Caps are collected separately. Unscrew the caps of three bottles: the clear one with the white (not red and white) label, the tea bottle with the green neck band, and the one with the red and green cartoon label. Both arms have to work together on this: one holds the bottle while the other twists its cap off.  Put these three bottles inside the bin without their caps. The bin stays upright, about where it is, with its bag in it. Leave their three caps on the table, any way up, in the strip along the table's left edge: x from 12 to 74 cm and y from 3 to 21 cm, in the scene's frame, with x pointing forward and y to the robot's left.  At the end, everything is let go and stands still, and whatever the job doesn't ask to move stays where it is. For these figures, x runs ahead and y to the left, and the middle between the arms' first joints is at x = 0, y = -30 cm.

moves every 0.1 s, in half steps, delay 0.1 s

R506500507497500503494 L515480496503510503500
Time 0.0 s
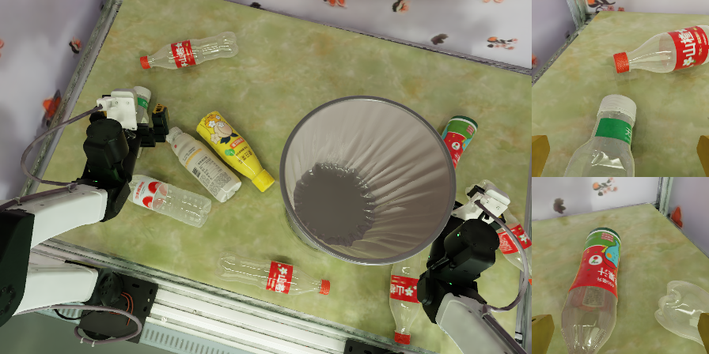C576 R603669288548537580585501448093 L430673335496540592600508501093

R514502513491500505494 L533458493505518505500
R521500521488498508500 L549436488510528507500
R527494528486498510500 L561418487513534509500
R521500523486496510500 L559430488511534509500
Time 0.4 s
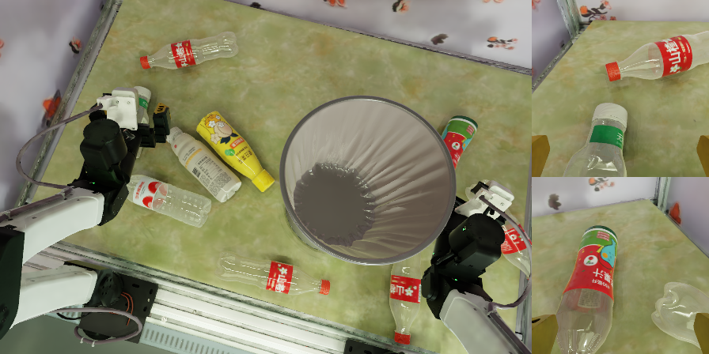C576 R605669289548540578585500447088 L433668334502537593599510495093

R517508522481496514500 L560432485510536512500
R517514522479496514500 L563426486512536511500
R515510525479496514500 L562420491513536511500
R515510525479496514500 L564410492515536510473
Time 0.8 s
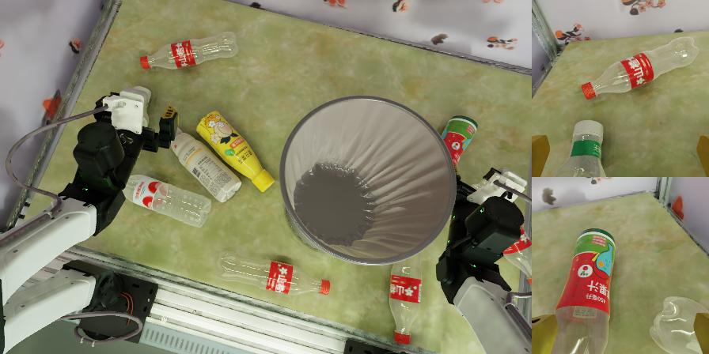C576 R609668293546548575585501448088 L441660331515534593597514479093

R515510523477496515500 L564408490515538510473
R514512521477498515500 L563414486515536508485
R512510521477498515500 L564410482515536508500
R510512520478498517500 L565410480515538510500
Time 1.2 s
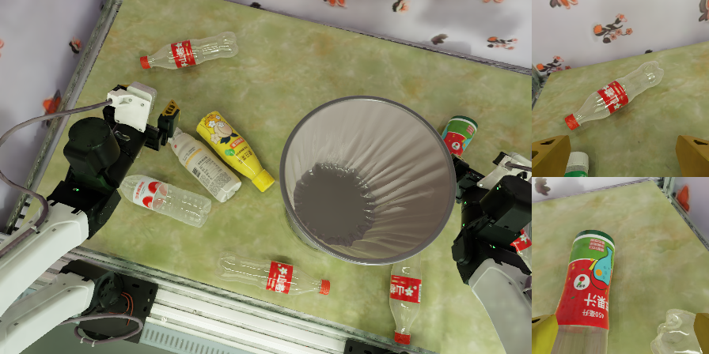C576 R611668298542556571586501448088 L449649329529529591592520465066

R509512518478498517500 L560412479515536510500
R509512518478500517500 L562408476517538510500
R507512519476500517500 L563408472515538510500
R507510517478500517500 L561410472515536508500
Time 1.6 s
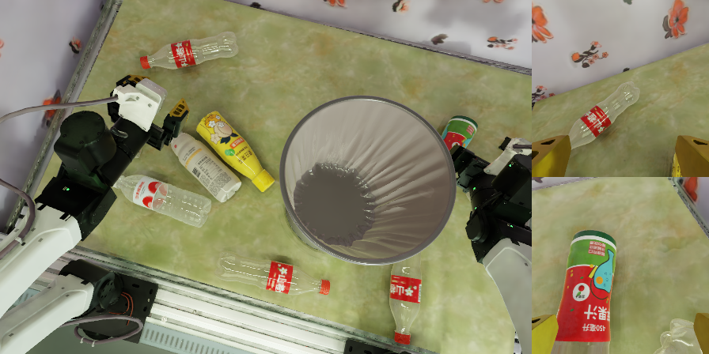C576 R613668302538565566586501449088 L458640327542526587584526452066

R505510517478500517500 L560406469517538508500
R502512516476502517500 L559406465517538510500
R502512514478502517500 L555410466517536508500
R498514515476502517500 L558404461519538507500
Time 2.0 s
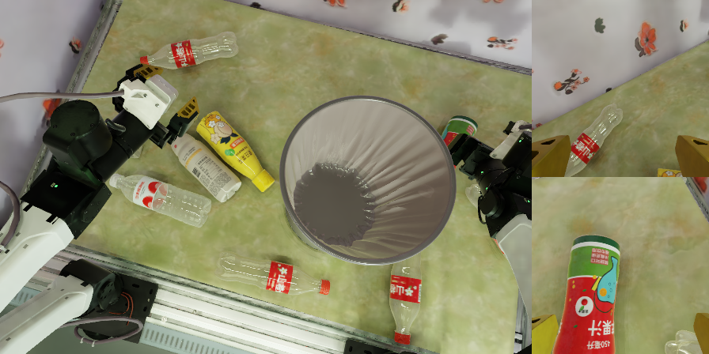C576 R615668307534573560586501449088 L466629323555524580574532440066

R494514514476502517500 L557404459519538507500
R492514515475502515500 L553408460517536508500
R489514513475502515500 L555406458519538507500
R485514513473502516500 L554410456517538510500
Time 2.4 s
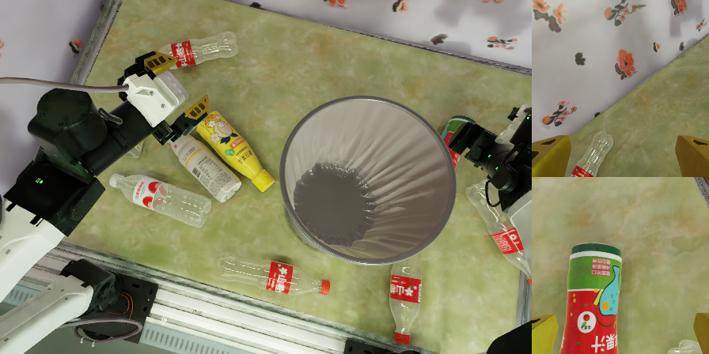C576 R616668311531579552586501448088 L474618319566521572562538432066

R483514513475502515500 L553420458515536508500
R479514512475502515500 L555424458515538510500
R477516508473502516500 L555432458513538511500
R477516508475502515500 L551438461512536511500
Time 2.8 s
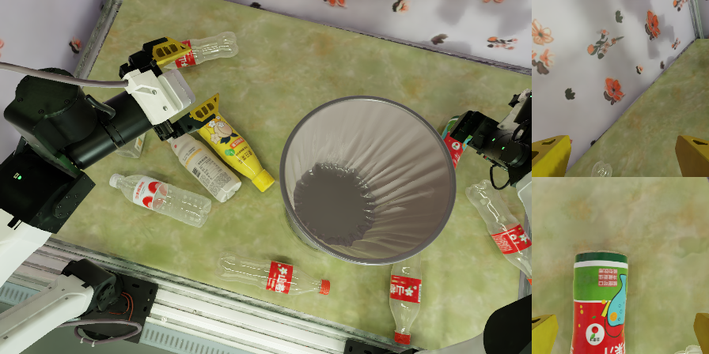C576 R616668315528584546585501448088 L480606315576518563551545426066

R477516507475500513500 L552432456513538509500
R476518503475500513500 L548434457513536509500
R475518501477500513500 L546440458513534509500
R478516496480502512500 L534456465510526507500
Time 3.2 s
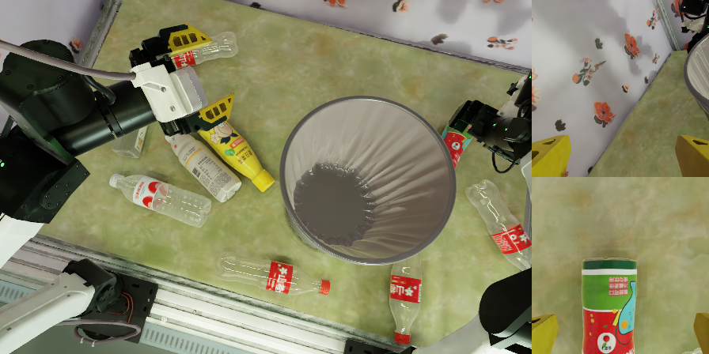C576 R615668319524589538585500447088 L488595310585518550535552422066

R477516492482502511500 L528464467508524506500
R479516493484502511500 L523470473505520505500
R480514495486500508500 L524466475505520505500
R481514497486500508500 L520466476507518502500
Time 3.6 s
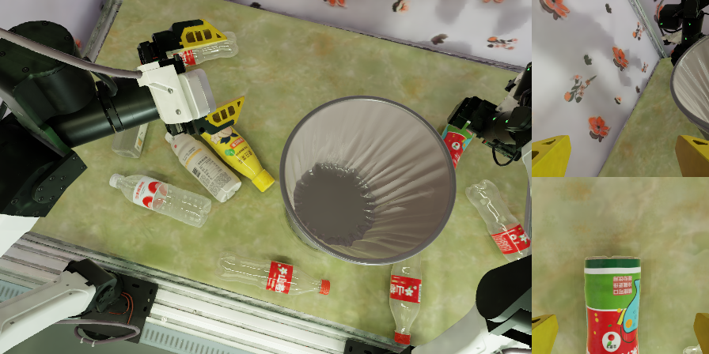C576 R615669319522591534584500446088 L492592307589519543526555421066

R480514495488500508500 L518470476507516502500
R481514497488500508500 L516474477507516502500
R480514495488500508500 L515472479505514503500
R482512497490500507500 L515472481506514500500
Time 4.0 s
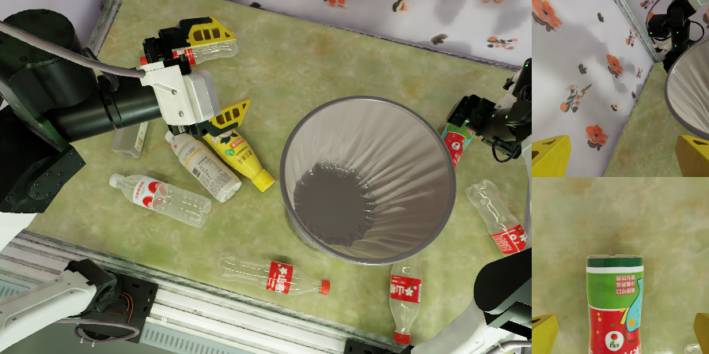C576 R614669320521593531584499446088 L495588305591519537520557421066

R482512497490500507500 L514472482506512500500
R482512495490500507500 L512478482504512501500
R482512497491500507500 L508480485504510499500
R481514493491500507500 L505484488504508499500
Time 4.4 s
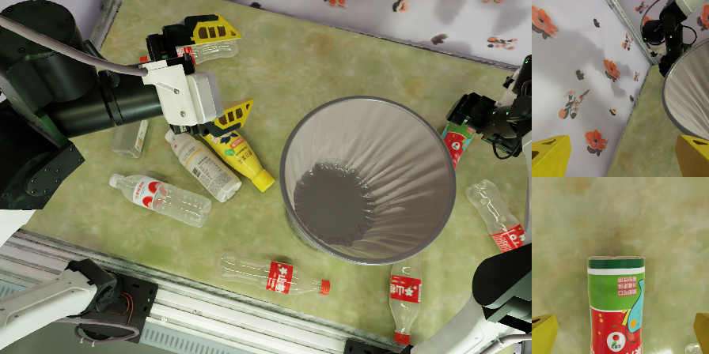C576 R614669320520593530584499446088 L496587304592519535518558421066

R484514494493500506500 L505484488502506499500
R486512496495500504500 L503484489502506499500
R491506498 L503484489502506499500
R498502499 L504486491
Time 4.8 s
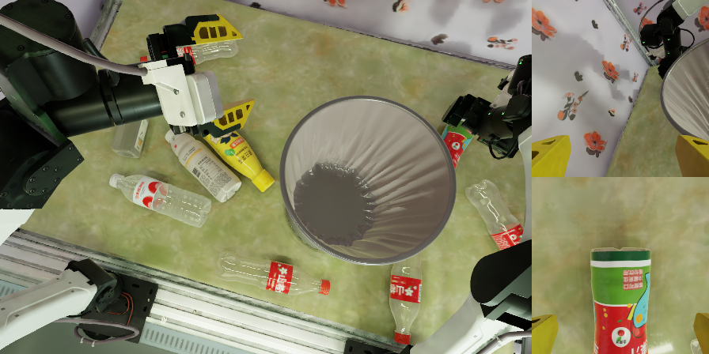C576 R612671320518594527584499446088 L496586303592520533516558421066

L502492493
L503498497
hold
hold
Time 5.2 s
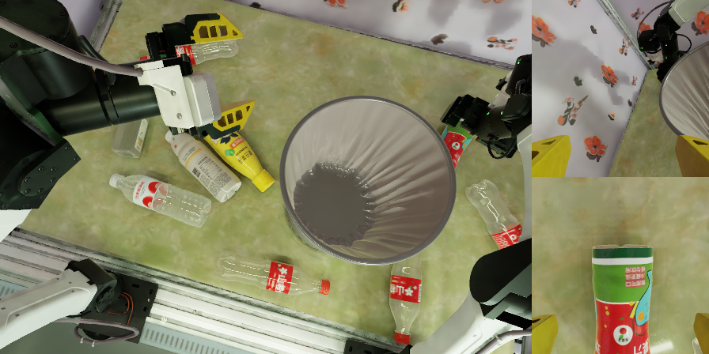C576 R612671320518595527584499446088 L497585302593519532515559421066

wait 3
R507522509
R509542516
R513562523
R514564527
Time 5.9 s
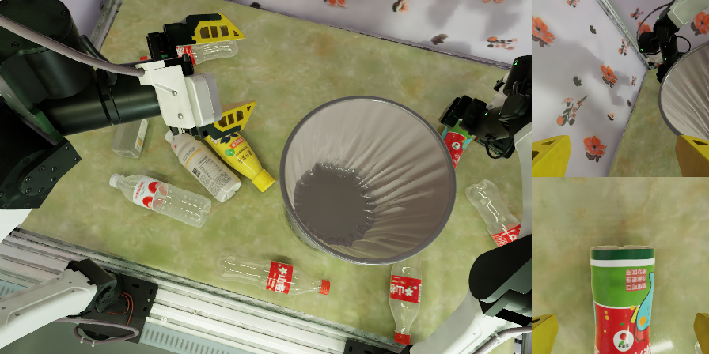C576 R612674320518595526584499446088 L497585302593519531515559421066

R515552525
R514542521
R514534519
R513532517
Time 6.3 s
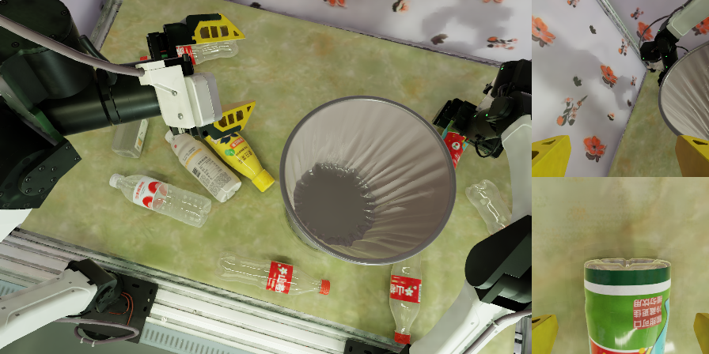C576 R613682323517595525584499446088 L497585302593519531515559421066

R512530513
R511526509
R511522509
R509522510
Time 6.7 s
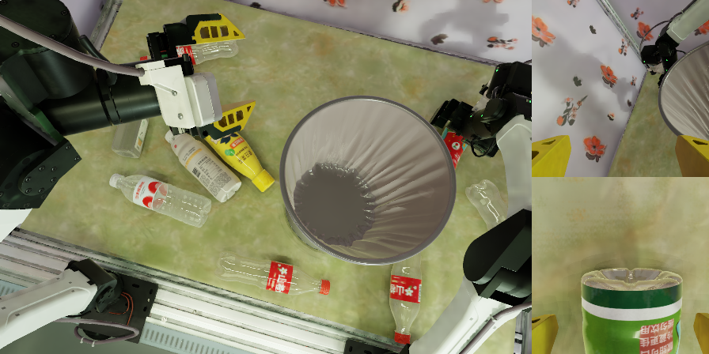C576 R613685325517595526584499446088 L497585302593519531515559421066

R509524510
R510524507
R510518506
R508512506
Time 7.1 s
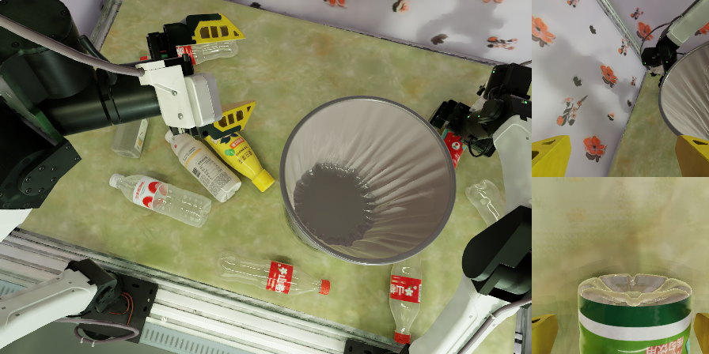C576 R614688325517595526584499446088 L497585302593519531515559421066

R507508504
R507510502
R507510502
R507510502
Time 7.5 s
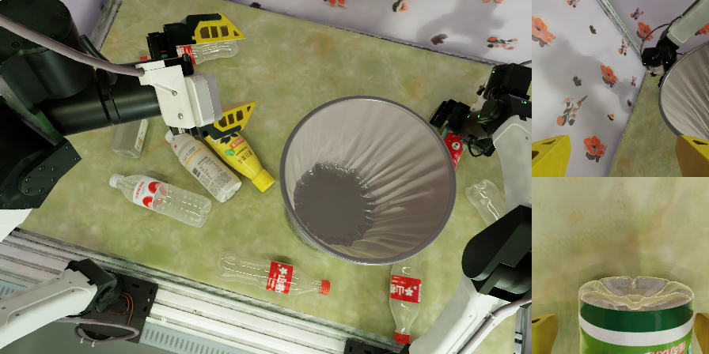C576 R614688326518595526584499446088 L497585302593519531515559421066

R506510500
R505512496
R505510495
R503506495
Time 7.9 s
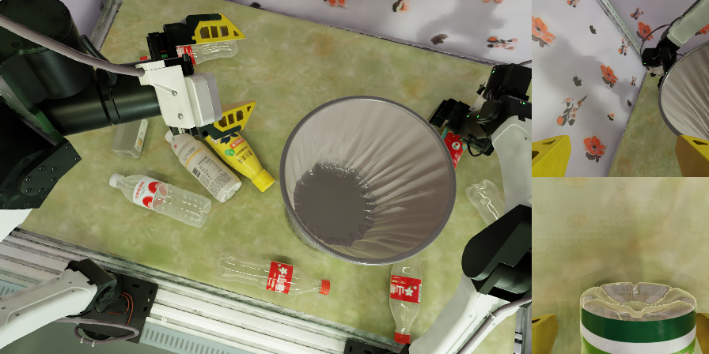C576 R614688326518594528584500446088 L497585302593519531515559421066

R503502497
hold
hold
hold
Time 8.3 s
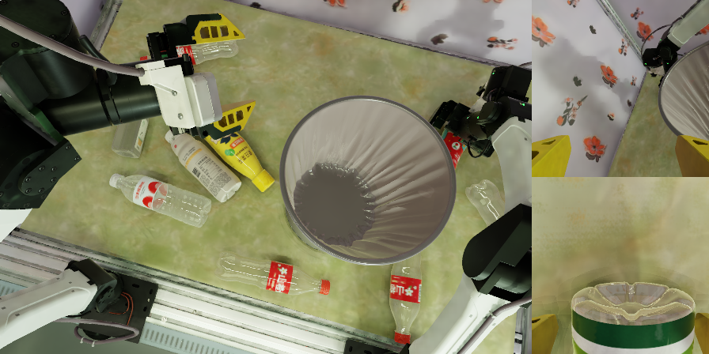C576 R614689326518595527584499446088 L497585302593519531515559421066

hold
R500498500498502501460
R500498500498502501460
R500498500500502500468
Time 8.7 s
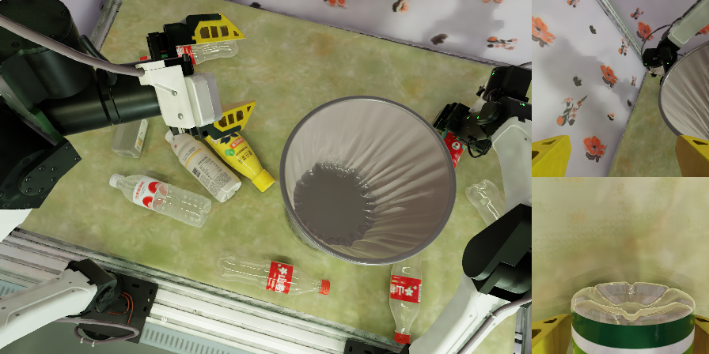C576 R614689326518595527585499447061 L497585302593519531515559421066

R500498500500502500484
R500498500500502500486
R500498500500502500485
R500498500500500500485
R500470500502500506490 L512502505507500502500
R498442501505500509490 L524504510514502504500
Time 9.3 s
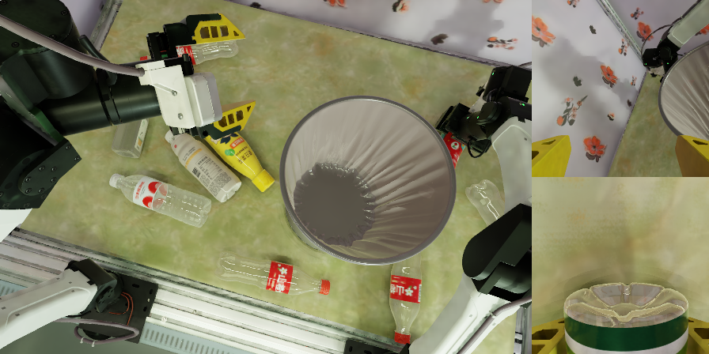C576 R614689326518595527585499447052 L497585302593519531515559421066

R499414502510502514490 L533504514518502505500
R497400503515504517490 L535504519520500505500
R494394500515506517490 L531502520522500504500
R487382512524514520490 L519496517518498503500
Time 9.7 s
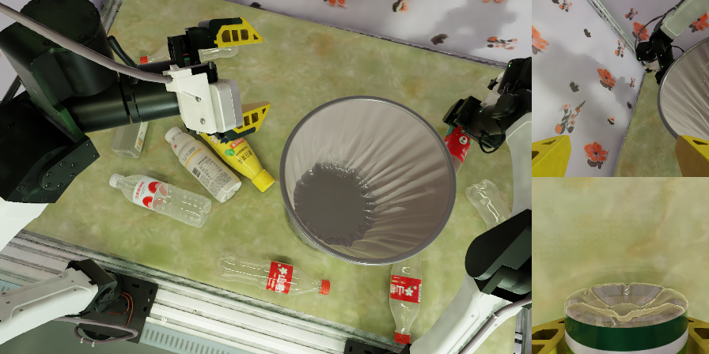C576 R615682327513595529584506446052 L502587302593520529510564423066

R482372526535520521490 L508492514513498501500
R475366538541526522490 L501490510510496499500
R473356545546530522490 L500492508508498498500
R480370541541524513490 L500494508506498498500
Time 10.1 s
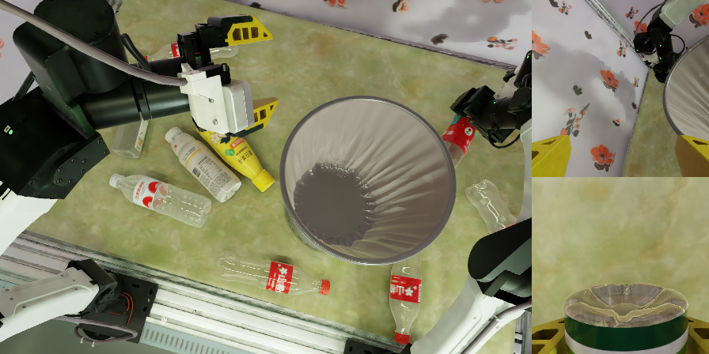C576 R614674330506593537577519439052 L504587304593520530509567427066

R476364548544526515490 L500496506
R472360556548528516490 L500498506
R473372551544522510490 L499500504
R461364555546522510490 L499502504
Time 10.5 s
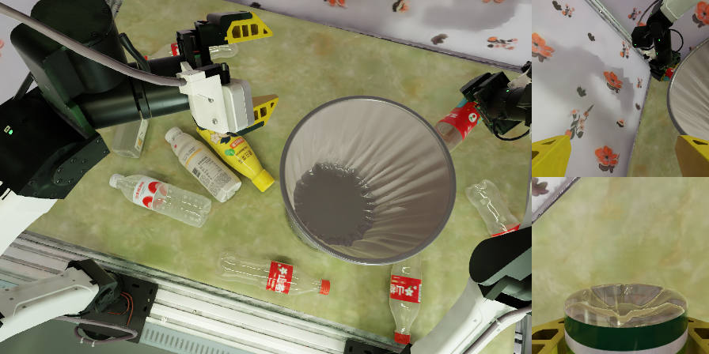C576 R613666334505589546564532430052 L504586304593518531510569428066

R454354557549524513490 L499502502
R462366548544518508490 L501504502
R472376539539512506490 L501504502
R467364538541514507490 L501504502
